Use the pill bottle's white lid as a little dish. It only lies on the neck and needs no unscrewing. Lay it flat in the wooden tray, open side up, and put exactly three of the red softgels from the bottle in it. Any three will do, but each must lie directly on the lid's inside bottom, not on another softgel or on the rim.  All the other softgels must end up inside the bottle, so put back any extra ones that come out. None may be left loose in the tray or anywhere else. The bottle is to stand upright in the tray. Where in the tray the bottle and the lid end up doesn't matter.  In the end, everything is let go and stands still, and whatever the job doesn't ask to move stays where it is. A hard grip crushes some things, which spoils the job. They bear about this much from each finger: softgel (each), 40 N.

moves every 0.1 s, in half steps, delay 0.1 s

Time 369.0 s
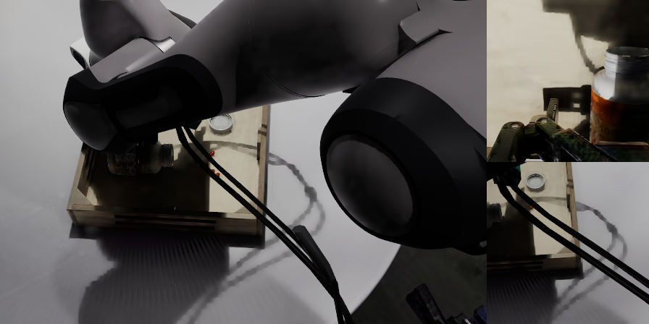C556 R458698384485599500496500400087e541576311

R520480467503500560500
R518482470503498553500
R517484474504498541500
R510488476505500530500
R503494480503500518500
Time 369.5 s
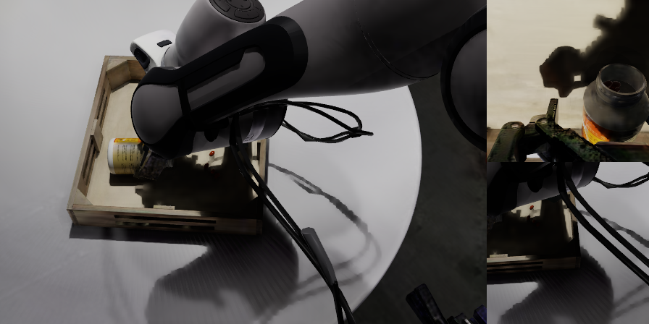C556 R460696382454589501496499400087e557572317

R496498480503500510500
R494498481
R495496483
R499496484
R502498487
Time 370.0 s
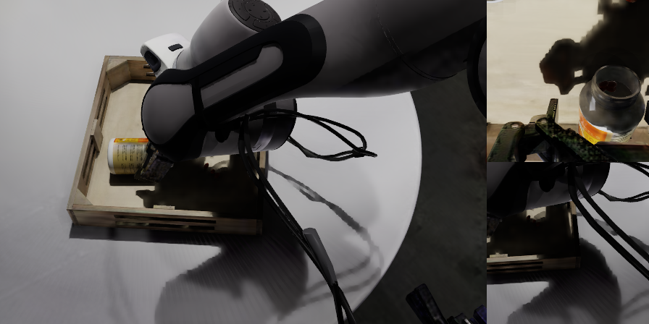C556 R459696380450587502496500400087e561573319

R505498490
R507496496
R508494500
R506492500
R504492499
